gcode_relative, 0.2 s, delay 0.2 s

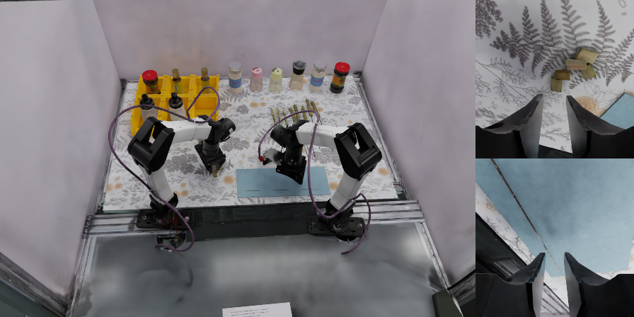R 169 -177 42, -5 -1 -100, 97 -23 -4, 21. L 204 148 42, 22 14 -97, 53 -85 -1, 25. Camera -593 17 1155, 61 3 -79, 4 -100 0

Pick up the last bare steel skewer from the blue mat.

T1 G91 G1 X-1.6 Y-1.4 Z-1.6 A-0.5 B0.5 C0.2 S21.9
T2 G91 G1 X0.3 Y0.5 Z-0.2 A0.0 B-0.1 C0.4 S26.2
